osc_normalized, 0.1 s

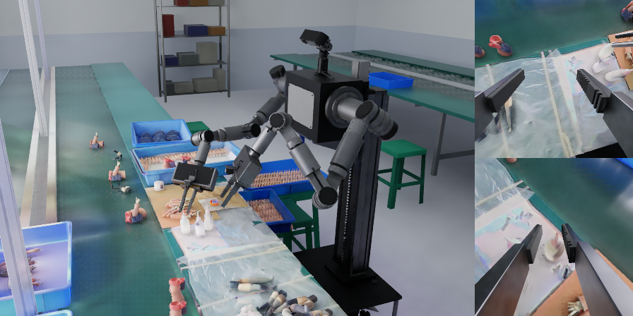R 598 93 100, 46 52 -72, 77 -63 4, 24. L 517 313 229, 52 -15 -84, -25 -97 1, 62. Camera 943 1614 869, -32 -88 -34, -94 34 0

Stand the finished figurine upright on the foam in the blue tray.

[-0.022, -0.049, 0.096, 0.006, -0.019, -0.042, 0.33, 0.000, 0.000, 0.000, 0.000, 0.000, 0.000, -0.33]
